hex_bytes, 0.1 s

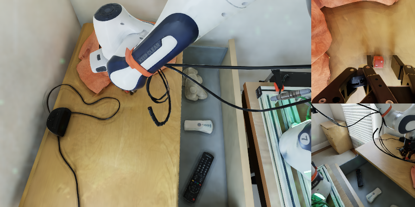R -109 654 398, 2 100 -1, 85 -2 -53, 36. Camera 671, 0 89 46, 100 0 0

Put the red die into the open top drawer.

7FA800801800800800A58
